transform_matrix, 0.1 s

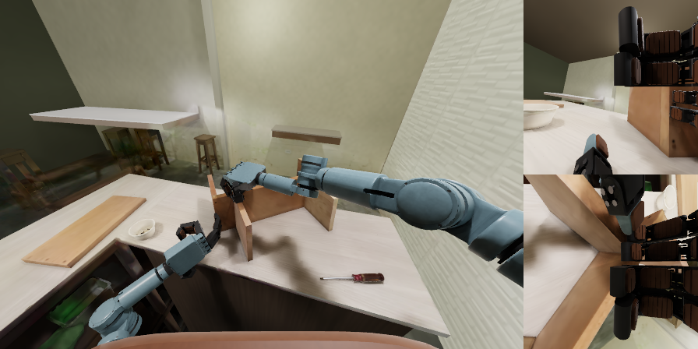R 539 101 175, 0 2 -100, -85 -53 -1, 0, tips -73 -89 89, -67 -95 101, -41 -92 86, -14 -82 62, 5 -92 53. L 478 252 67, 81 59 -4, 52 -68 51, 120, tips -79 55 118, -105 188 105, -82 202 100, -12 82 60, 8 92 53. Base. Camera 50 1 561, 86 0 -50, 0 -100 0
right matrix: 0.530 -0.848 0.004 0.539 -0.848 -0.530 0.017 0.101 -0.012 -0.012 -1.000 0.175; gripper: 0.000; thumb: -0.073 -0.089 0.089; index: -0.067 -0.095 0.101; middle: -0.041 -0.092 0.086; ring: -0.014 -0.082 0.062; little: 0.005 -0.092 0.053
left matrix: -0.276 0.524 0.806 0.478 0.427 -0.684 0.591 0.252 0.861 0.507 -0.035 0.067; gripper: 0.120; thumb: -0.079 0.055 0.118; index: -0.105 0.188 0.105; middle: -0.082 0.202 0.100; ring: -0.012 0.082 0.060; little: 0.008 0.092 0.053
base: 0.000 0.000 0.000

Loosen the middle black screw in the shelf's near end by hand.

right matrix: 0.530 -0.848 0.004 0.539 -0.848 -0.530 0.017 0.102 -0.012 -0.012 -1.000 0.175; thumb: -0.072 -0.089 0.090; index: -0.068 -0.096 0.101; ring: -0.014 -0.081 0.062
left matrix: -0.262 0.541 0.799 0.473 0.384 -0.702 0.600 0.254 0.886 0.464 -0.024 0.072; gripper: 0.122
base: 0.000 0.000 -0.001
